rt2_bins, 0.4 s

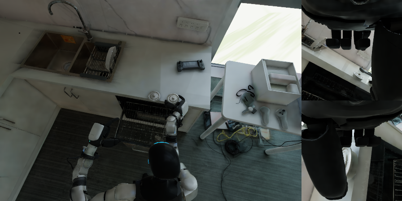R 538 -139 29, 79 31 -53, -36 93 1, 86, tips -7 -58 199, -7 -163 208, 2 -81 117, 27 -85 123, 49 -87 125. L 310 204 138, 37 -85 -37, -82 -11 -56, 105, tips -30 -38 209, -28 -161 211, -24 -74 121, -47 -80 116, -69 -87 113. Camera 65 21 996, 43 0 -90, -4 -100 -1

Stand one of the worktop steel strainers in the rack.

0 101 140 131 84 132 166 114 128 128 128 128 128 128 128 128 128 128 128 128 128 128 128 128 128 128 128 128 128 0 128 128 128 128 128 128 128 128 128 128 128 128 128 128 128
